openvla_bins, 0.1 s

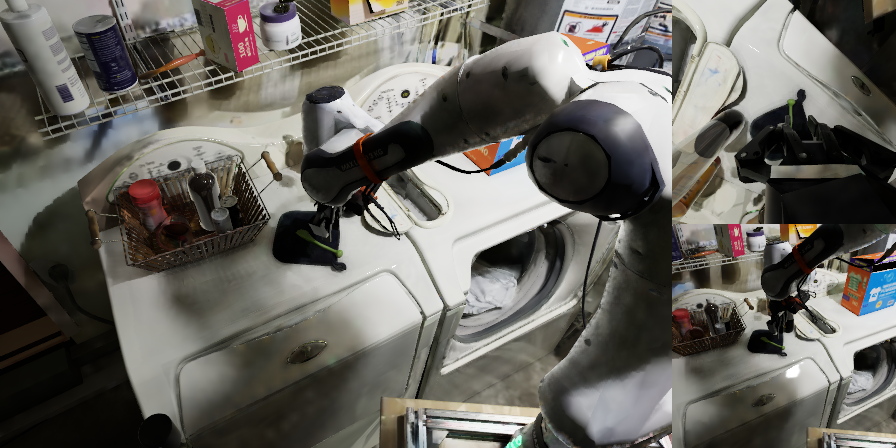R -12 16 1016, 2 69 72, -45 65 -61, 32. Camera 850, -1 -68 -73

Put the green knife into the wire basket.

128 128 128 128 128 128 100
